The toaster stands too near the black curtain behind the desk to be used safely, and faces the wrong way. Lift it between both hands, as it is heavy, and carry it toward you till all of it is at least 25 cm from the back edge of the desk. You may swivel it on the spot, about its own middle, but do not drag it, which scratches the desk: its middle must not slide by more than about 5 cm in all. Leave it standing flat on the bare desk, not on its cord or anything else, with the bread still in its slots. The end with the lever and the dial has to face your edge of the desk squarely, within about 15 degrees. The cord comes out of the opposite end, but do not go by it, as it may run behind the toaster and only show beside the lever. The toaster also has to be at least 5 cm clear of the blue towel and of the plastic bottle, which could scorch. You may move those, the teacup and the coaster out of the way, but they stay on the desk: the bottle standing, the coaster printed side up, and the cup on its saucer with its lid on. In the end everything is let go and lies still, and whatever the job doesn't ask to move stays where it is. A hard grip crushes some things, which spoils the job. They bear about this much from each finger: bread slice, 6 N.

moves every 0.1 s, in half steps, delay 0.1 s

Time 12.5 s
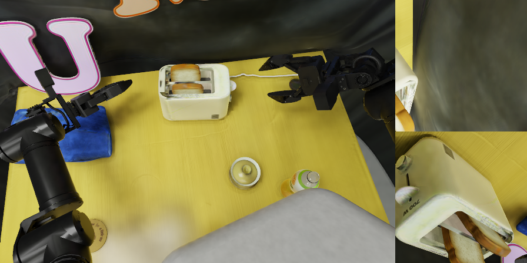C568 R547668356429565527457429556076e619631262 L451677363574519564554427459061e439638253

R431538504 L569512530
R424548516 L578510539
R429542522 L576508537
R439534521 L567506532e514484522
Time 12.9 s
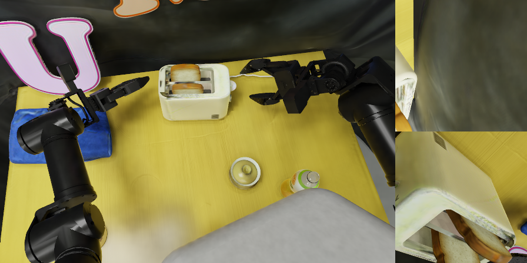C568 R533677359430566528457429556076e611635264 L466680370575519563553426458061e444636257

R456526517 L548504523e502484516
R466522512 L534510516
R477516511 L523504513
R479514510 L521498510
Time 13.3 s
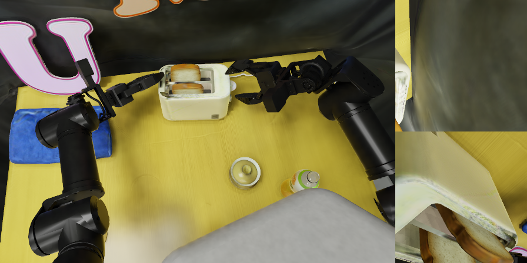C568 R525681362430566529457430556076e604636268 L475681374576519563553426458061e446635259

R483504506 L516498504
R484496500 L518498498e495508491
R484490500 L519500494e494512485
R480488500 L518510486
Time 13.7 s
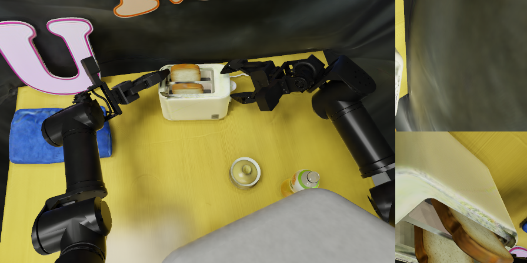C568 R523682363431566529457430557077e602636269 L477680375575518564553426458061e447635259

R474478499 L524502487
R470468501 L530496487
R470452501503498506500 L531480489496504496500
R470438503503498508500 L531466489499506494500e491506489
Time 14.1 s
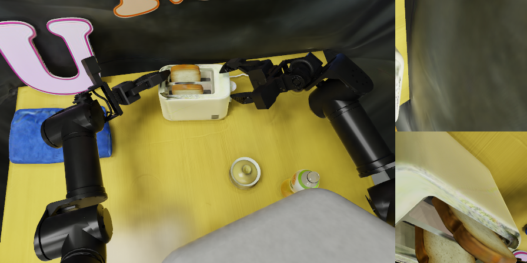C568 R522681363433569528454433558080e602637269 L477680374573522564557428460063e446638255

R470434497503498510500 L532456487501508492500e483506486
R469438489505498511509 L528460479501510494500
R469448470503500510500 L528468465501512494506
R469458454501502510500 L527470455501516492500
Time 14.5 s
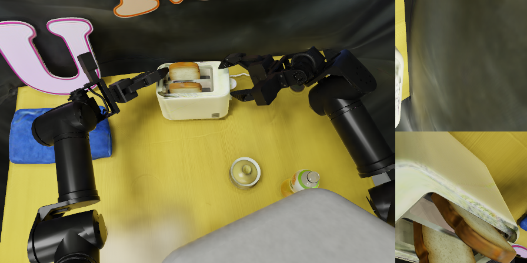C568 R521675361433569528455433559082e602637268 L477675372574522564556428460064e444639253

R466466444499502510500 L524474448501518492500e470506477
R469474438497502510500 L522476446501518492500e466504476
R500500500500500500500 L500500500500500500500
R500500500500500500500 L500500500500500500500
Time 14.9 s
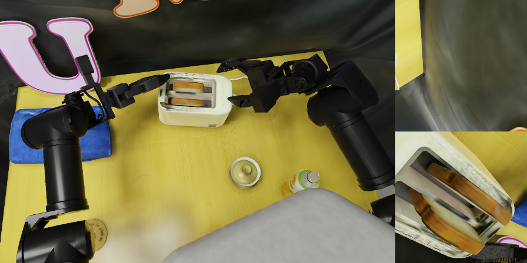C568 R517673353431567527456432559080e604640263 L478672365579520558552426456061e439641249

R516490518498510502500 L511486491502504496500
R489486489502500504514 L509488491
R502504498 L504500496
R504502500500500500496 L504500498
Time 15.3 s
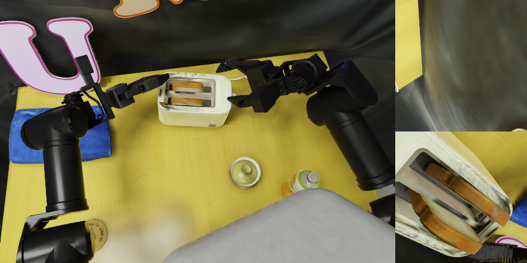C568 R518671355432567530459432561088e603640263 L479670365580519558550426455061e439641249

R504500500500500500491 L504498498
R502500500500502500490 L504498496
R502500500500502500495 L504498496
L504500498
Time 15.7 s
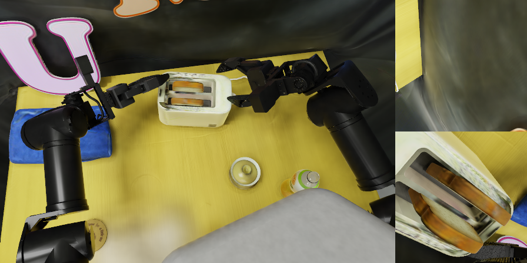C568 R519671355432567530460432561079e603641263 L479670364580519557550426454061e439641249

hold
hold
hold
hold
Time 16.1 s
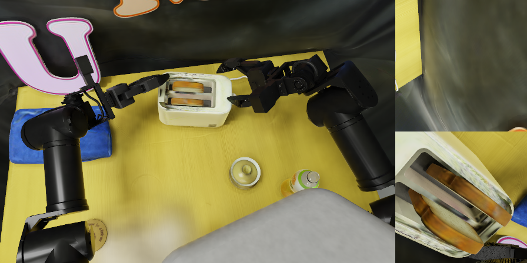C568 R519671355432567530460432561079e603641262 L479670364580518557550426454061e439641249

hold
hold
hold
hold
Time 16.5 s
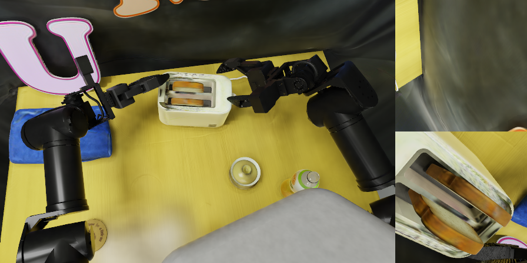C568 R519671355432567530460432561079e603641262 L479670364580518557550426454061e439641249

hold
hold
hold
hold
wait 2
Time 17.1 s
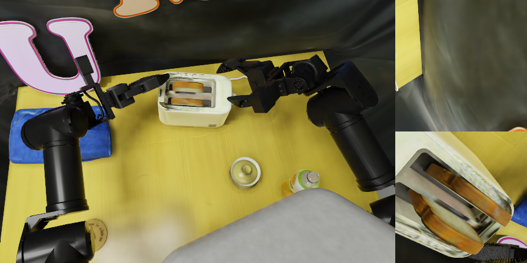C568 R519671355432567530460432562079e603641262 L479670364580518557550426454061e439641249

hold
hold
hold
hold
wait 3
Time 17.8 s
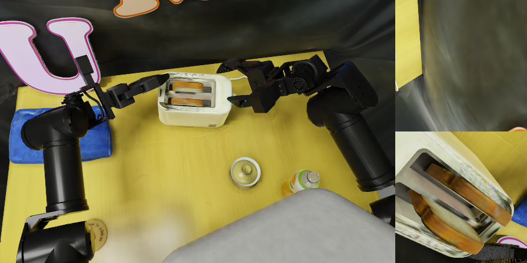C568 R519671355432567530460432562079e603641262 L479670364580518557550426454061e439641249

hold
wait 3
R504498500496500502500 L502504502
R510496499494502501500 L499508506
R524496503490506503500 L497514512
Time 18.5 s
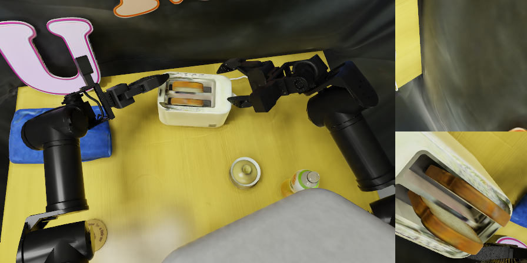C568 R519671355432567529460433563079e604641262 L479670365580518557550426454061e439640249

R532496500483510504500 L496520516
R540504500479512504506 L496522518
R538506498481510506506 L496522520e493472529
R538514500481510506507 L498522518e493468531
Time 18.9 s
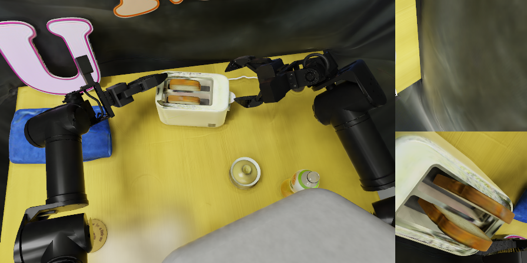C568 R526671355431568525468441574083e605641262 L477674369580517558549426454061e439637254

R536522500481510506505 L492524515
R530524499479510506505 L483520508
R528528499479512504500 L473518503
R518526500483510504500 L453514493
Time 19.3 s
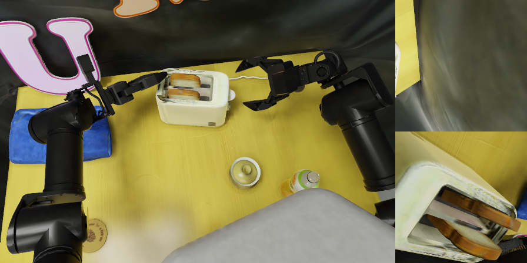C568 R532675355430569521477451584089e605641261 L476678370581517556548425454060e437633257

R510524497483508504500 L431508488500496504514
R506518497488506503500 L435504487500494504500
R502510500494502503500 L454504483500496502496
R500504500 L475504489502498502490
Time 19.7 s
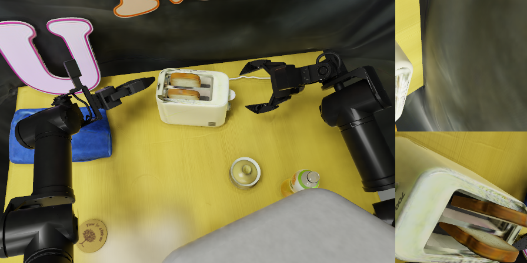C568 R534679354429568518481458589089e604641261 L466679366580518557549425455070e434632256

L484502498502498502490
R498496500 L492498503
L489498505
L489498505
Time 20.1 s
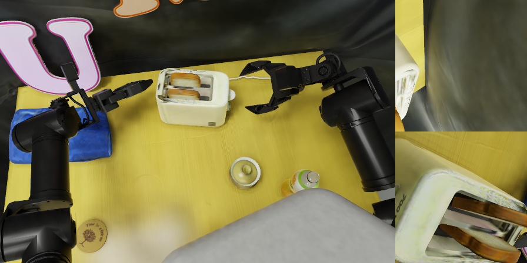C568 R534680354429568518482458589089e604641261 L466679366580518557549425455060e433633255

L489498505
L491498505
L496498504
hold
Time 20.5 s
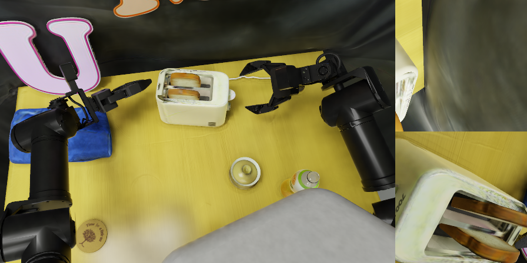C568 R534679354429568518481458589089e603641262 L465679366579518558550426455060e433633255

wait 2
R475512507 L522502517498496502500
R450526515500496500500 L545506533494492503500
R449530510 L555502528
R465526508 L544500519
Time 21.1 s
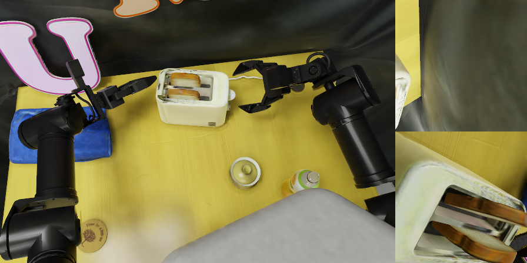C568 R526683356429568516480458588089e600641264 L471680371577521560553426459060e436633256

R475520509 L527504511
R479518508 L521504506
R483508506 L520502498
R484500502 L523502492
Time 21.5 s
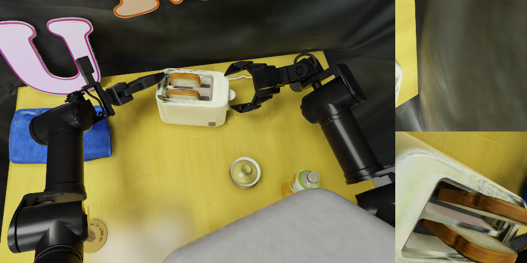C568 R522685358429568516480458588089e596641266 L475680373577522560553426459060e439633257

R484496502 L525504489
R484494502 L523506489
R488496503 L515502494e495506491
R490496501 L513502493e492500497
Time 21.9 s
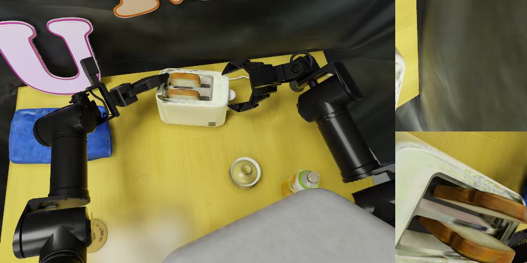C568 R521685359429569516480459589091e595641267 L477681372576522561554426460060e439635255

R490494501 L513502493
R490494501 L513502493
R492494501 L513502493
R492494501 L513502493
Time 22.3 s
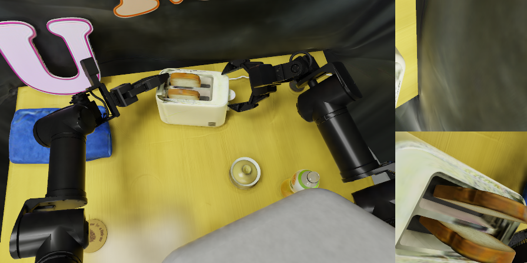C568 R521685359429569516480459589092e595641267 L477681372576522561554426459061e438635255

R492494499 L513502493
R492494499 L513502493
R492494501 L513502493
R492496501 L513502493
R492496501 L513502493
R492494501 L511502493
R492494499 L511502493
R488488503 L519498492
R481482504 L525492491
R481470506 L525480493
R479460506504500504500 L525470493501504494500
R481458508505500507500 L525466495503504494500
